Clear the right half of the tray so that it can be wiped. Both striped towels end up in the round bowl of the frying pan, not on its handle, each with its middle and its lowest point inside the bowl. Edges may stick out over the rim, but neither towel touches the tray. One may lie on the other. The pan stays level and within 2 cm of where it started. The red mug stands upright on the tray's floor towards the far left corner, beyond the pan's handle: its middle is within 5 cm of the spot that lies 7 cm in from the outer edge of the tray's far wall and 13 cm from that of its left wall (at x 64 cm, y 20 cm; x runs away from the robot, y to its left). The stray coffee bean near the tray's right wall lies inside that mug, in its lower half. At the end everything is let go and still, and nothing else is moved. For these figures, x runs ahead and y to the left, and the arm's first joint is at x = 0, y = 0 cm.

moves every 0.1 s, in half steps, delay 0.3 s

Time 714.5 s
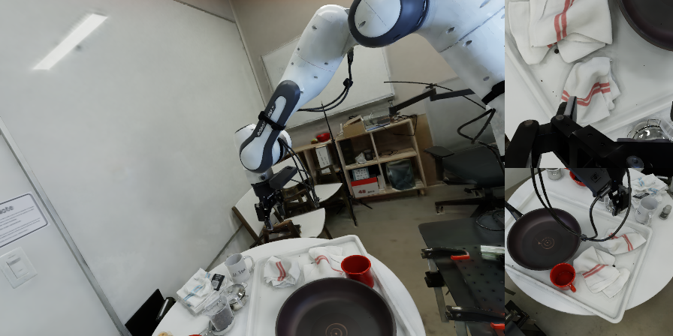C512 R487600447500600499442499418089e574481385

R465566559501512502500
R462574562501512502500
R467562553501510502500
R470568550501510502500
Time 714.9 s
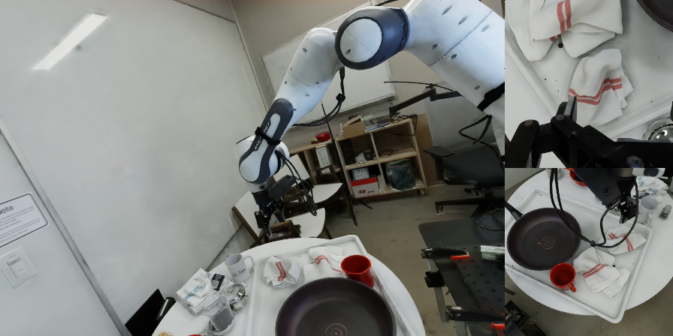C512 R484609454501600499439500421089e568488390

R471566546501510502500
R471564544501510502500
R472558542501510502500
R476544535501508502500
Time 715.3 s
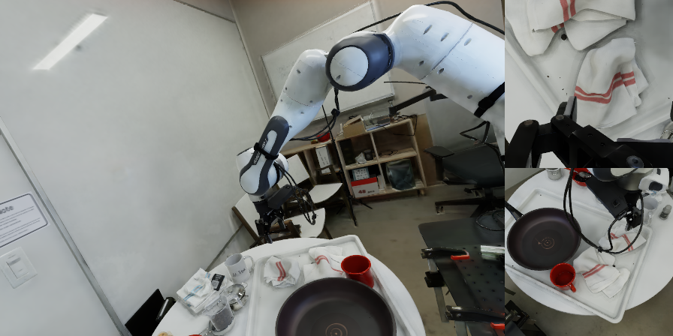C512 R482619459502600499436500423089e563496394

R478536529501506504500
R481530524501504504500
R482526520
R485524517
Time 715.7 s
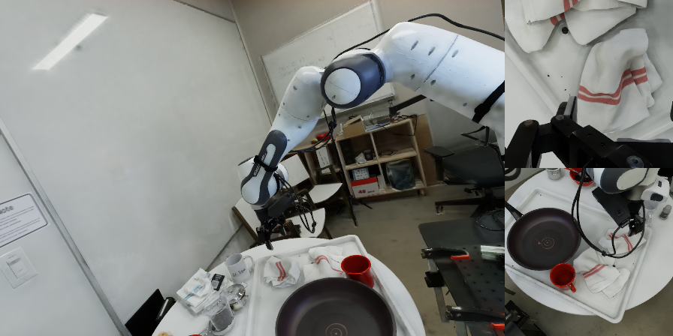C512 R480627463502600500434501424089e559502397

R485522517
R486522515
R486522515
R486520515
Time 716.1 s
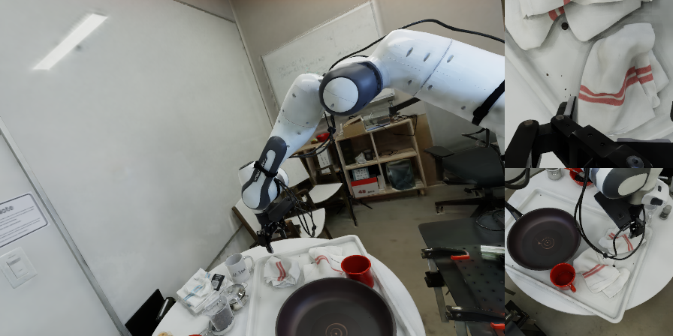C512 R480630464502600500434501425089e558506398

R486514513
R488508513
R489504511
R489502511
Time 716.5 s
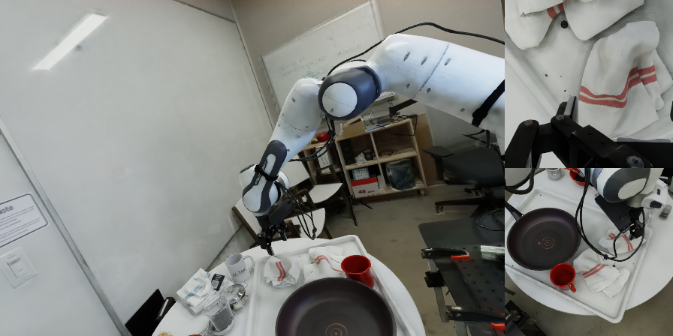C512 R480633465503600500434502425089e557507399

R489500509
R489502509
R490502508
R493502504
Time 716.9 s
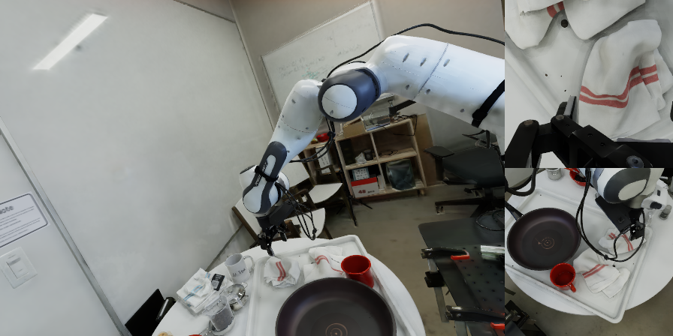C512 R479633465502600500434501425089e557508399

R496502501
hold
hold
hold
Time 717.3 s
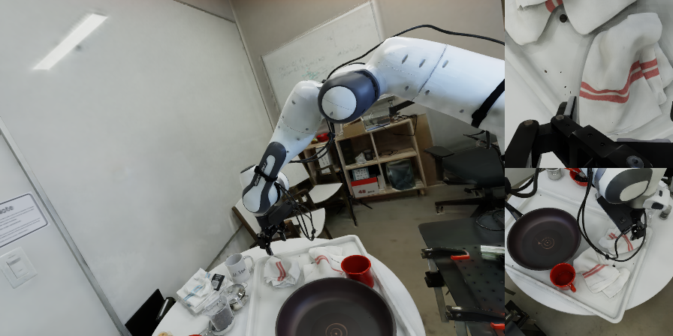C512 R478633466501600500433500426089e557509399

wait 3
R502526501
R500552500500502500500
R500580500
R499600502
R497588503
R495582505
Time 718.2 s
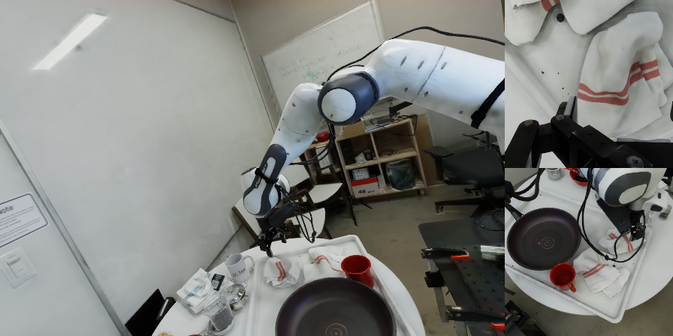C512 R478638466500600500433500426089e556512400

R492576506
R492564506
R492556506
R492536506
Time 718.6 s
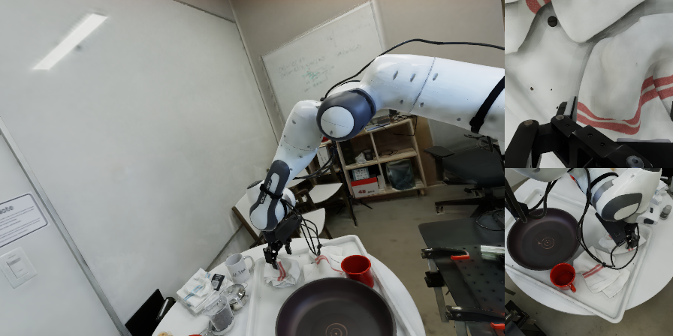C512 R479652465501600499433500426089e554519402

R495522505
R499520502501502498460
R503518503501502498460
R506518502501502498460
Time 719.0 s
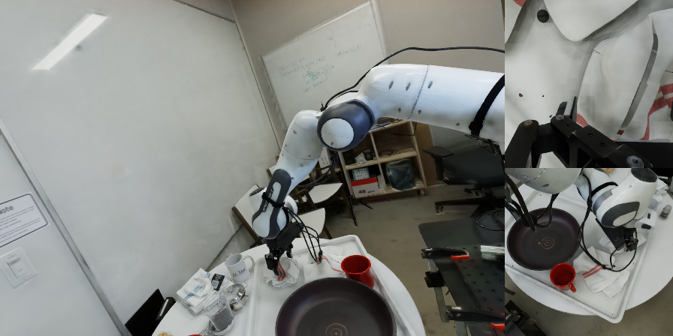C512 R478656466500600500432499426089e553524403

R510520501499502496460
R513522499499502496460
R516526496499500496460
R521530491498500493460
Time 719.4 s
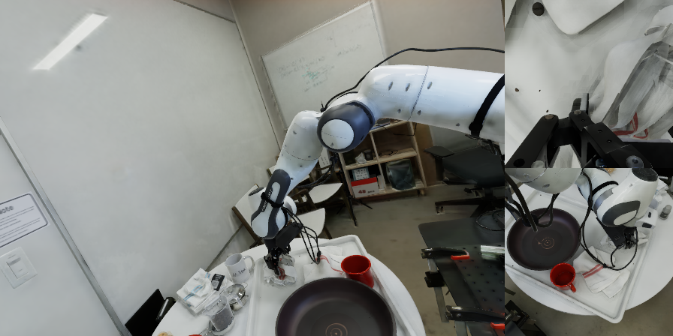C512 R476655467498600500432499426062e553525403

R522532489498500493460
R522532489498500493460
R521532491498500493460
R521532491498500493490
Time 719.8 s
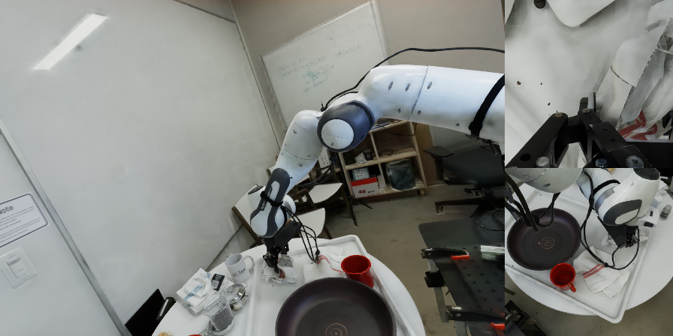C512 R475655467498600500432499427056e553525403

R521532491498500493490
R521532491498500493490
R521532491498500493490
R521508491498500493490
R522486489498500493490
R522444489498500493490
R522404489498500493490
R526364482498500493490
R532338473498500491490
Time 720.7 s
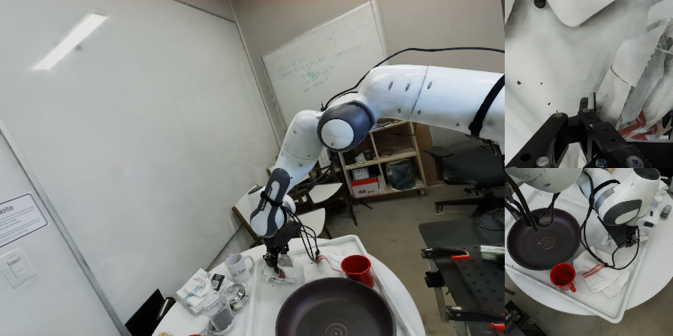C512 R475654467497600500432499427055e553523403

R543334447498500491490
R555344426499500489490
R556392430499500489490
R556438445499502487490
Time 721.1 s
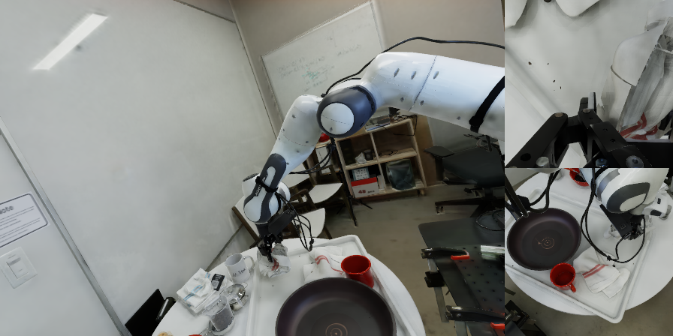C512 R473636468496600500432497427055e556513401

R553472465499502487490
R547492480499504487490
R540496488501504488490
R534492490503502490490
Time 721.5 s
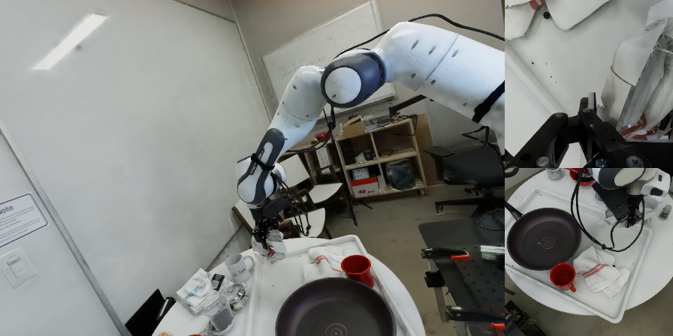C512 R475623460496600499433496426055e560501396

R525488490502502492490
R515486490
R508488494
R503494497
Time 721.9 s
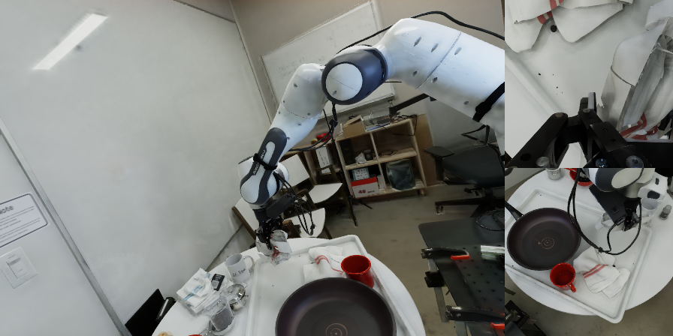C512 R479624460499600500432499426055e560499395

hold
R499504504
R497506503
R495504503
